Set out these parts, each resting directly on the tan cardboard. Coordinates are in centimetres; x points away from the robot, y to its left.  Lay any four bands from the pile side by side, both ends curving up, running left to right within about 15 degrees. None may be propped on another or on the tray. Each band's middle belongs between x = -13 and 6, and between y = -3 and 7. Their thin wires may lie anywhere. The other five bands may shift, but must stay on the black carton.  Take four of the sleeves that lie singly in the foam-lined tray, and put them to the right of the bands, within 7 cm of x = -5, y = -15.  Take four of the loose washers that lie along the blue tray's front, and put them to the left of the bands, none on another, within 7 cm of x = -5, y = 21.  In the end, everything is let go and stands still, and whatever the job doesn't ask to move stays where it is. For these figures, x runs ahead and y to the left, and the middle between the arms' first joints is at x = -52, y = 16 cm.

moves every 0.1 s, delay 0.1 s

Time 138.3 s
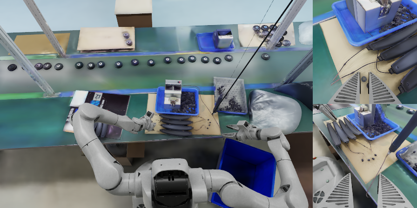C561 R613811369450578538561500579069e634736254 L492832392527587541584499446021e425682342

L495475489
L493460483
L510467493501499500500
L528481505502498499500e506498502
L532493505e512507508
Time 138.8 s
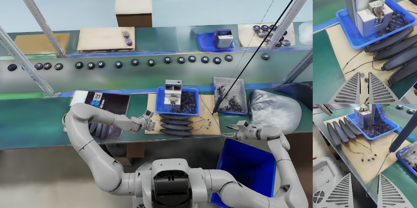C561 R613811369450578538561500579069e634736254 L496818390527586543584500446021e424675339

L528502502499498500500
L532502506
L536502508
L526503505e515511508
L525503505500499500505e514513508
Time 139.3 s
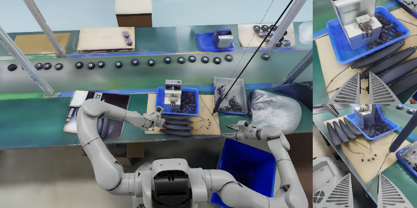C561 R613811369450578538561500579069e634736254 L510817394527586544585500448021e432678343

L528504505500498500505
L535503507
L526503505499498499500
L526502505
L531501507500498500500
